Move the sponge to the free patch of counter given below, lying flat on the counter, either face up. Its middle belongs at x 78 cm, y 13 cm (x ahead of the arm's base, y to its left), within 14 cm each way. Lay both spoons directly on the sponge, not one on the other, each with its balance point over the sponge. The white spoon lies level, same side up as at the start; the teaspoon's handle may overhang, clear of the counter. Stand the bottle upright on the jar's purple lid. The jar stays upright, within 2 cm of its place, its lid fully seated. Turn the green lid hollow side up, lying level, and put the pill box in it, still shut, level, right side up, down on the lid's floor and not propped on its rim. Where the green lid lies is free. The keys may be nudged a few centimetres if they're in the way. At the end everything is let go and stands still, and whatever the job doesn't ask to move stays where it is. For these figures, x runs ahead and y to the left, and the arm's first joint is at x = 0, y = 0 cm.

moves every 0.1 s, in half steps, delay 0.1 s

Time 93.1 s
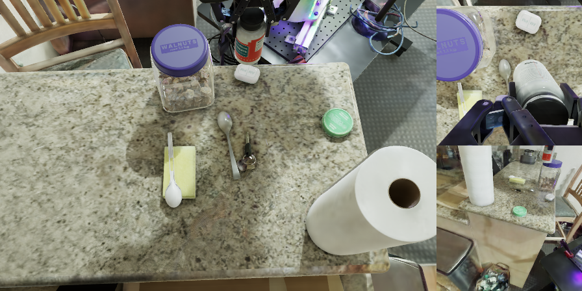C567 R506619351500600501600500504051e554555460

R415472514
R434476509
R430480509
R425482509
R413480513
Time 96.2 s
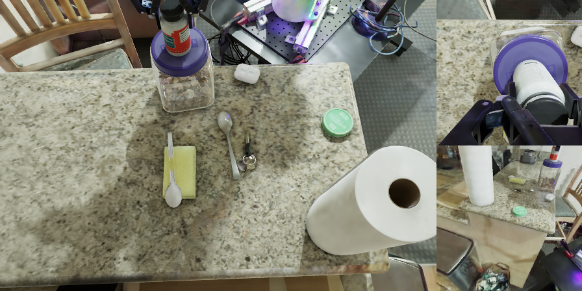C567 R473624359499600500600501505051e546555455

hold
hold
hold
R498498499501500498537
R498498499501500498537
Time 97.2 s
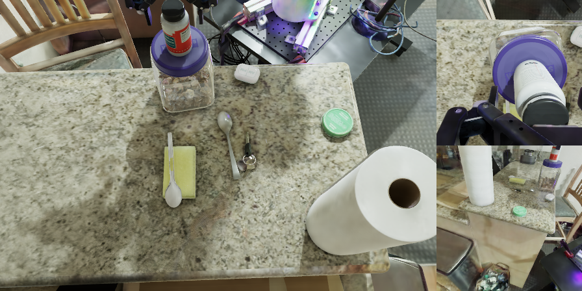C567 R474624359500600500600500505087e546555455

hold
hold
hold
hold
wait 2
R501482498
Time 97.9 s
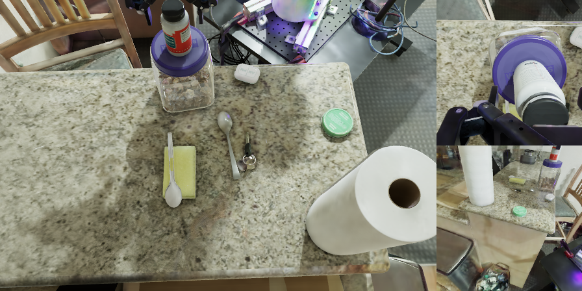C567 R474623359500600500600500505086e546555454

R501464498
R501426498
R501394498500498500500
R500412468502498501500
R498442435504496501500
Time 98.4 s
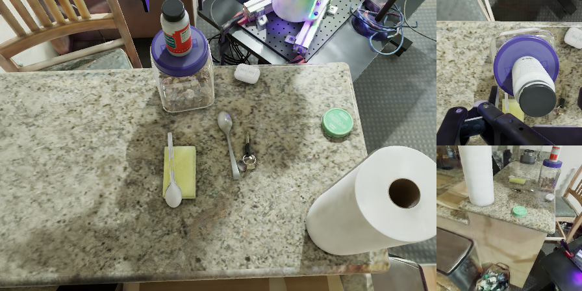C567 R474613359500600500600500505086e545556453

R496476417504496500500
R501518406506496500500
R507542406508498501500
R514552409508500501500
R511538433506502502500
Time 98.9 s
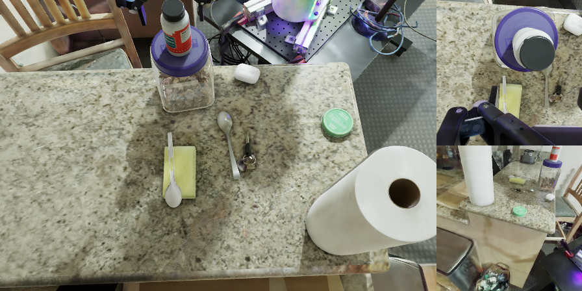C567 R476611346500600503599499511086e541558443

R516540442506502502460
R521544448507502505460
R528554446506502507460
R521542457504502506460
R521550457503502508463
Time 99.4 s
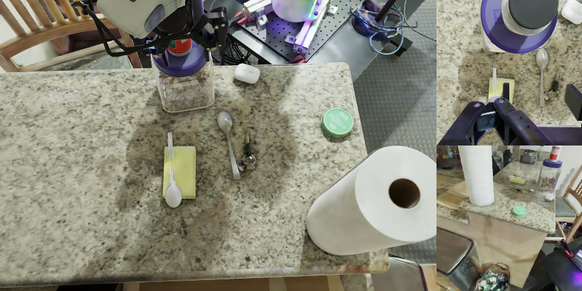C567 R481621336502600508599496514058e538562435

R522556459503502510473
R528566457505500510483
R522554466503502510494
R526562472503502510500
R530568478503500510500
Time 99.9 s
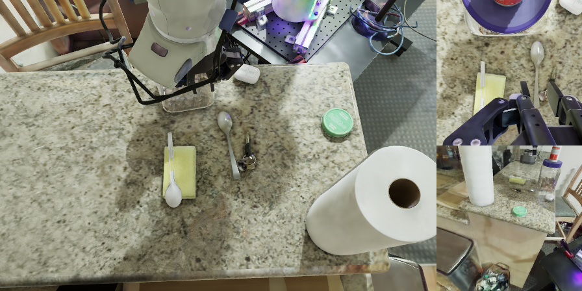C567 R488631329502599512598496517026e537564429

R535578482503500510500
R527564487503500510500
R528568489503502510500
R527574491500500511500
R532584491500500511500
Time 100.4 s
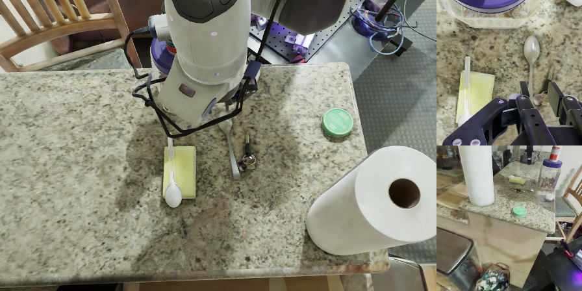C567 R494642326501599516598496519027e538566426

R526568495500502511500
R522570500501502509500
R515566500499502508500
R513564501498502510500
R510558502498502510500
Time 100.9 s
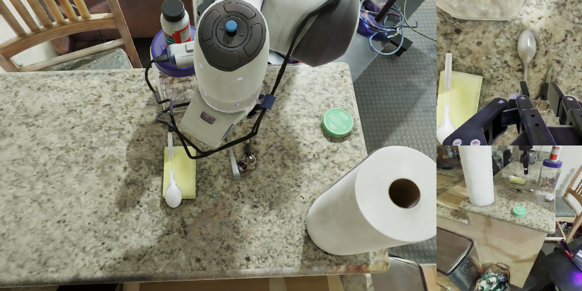C567 R499655324500598519598496521027e538567423

R507552503498502510500
R504542501496502509500
R501536503496502509500
R499530502497502507500
R499526502497502507500
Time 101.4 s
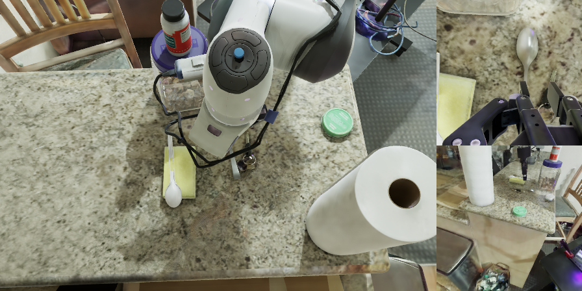C567 R500663325499598520597496522027e538568422

R500524500496504509500
R498524499494504509500
R500524500494504509500
R499520502494502509500
R499516502497502507500
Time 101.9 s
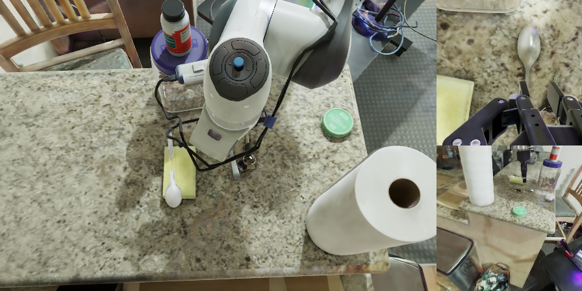C567 R500667324499598520597496522027e538568421

R499510502497504507500
R499508502495504507500
R499506502494504509500
R499504502494504509500
R500504504497502507500
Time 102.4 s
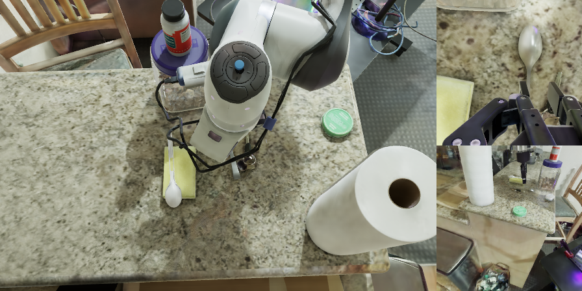C567 R500668324498598520598497522027e538568421

R502498507
R502494507
R500492506
R498494506
R497498503
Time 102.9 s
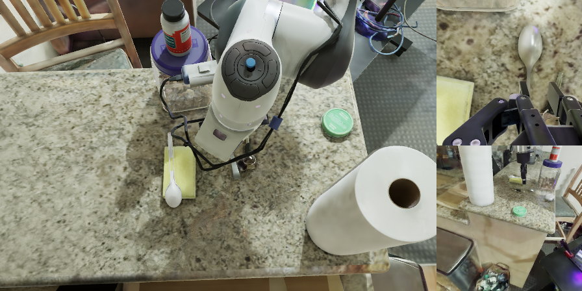C567 R501668325496598519598500521027e538568422

hold
R499504497
R500504496
R500502496
R500502496
R500502496
R499502497
R499502497
R499502497
R499502497
R497502497
R498502495
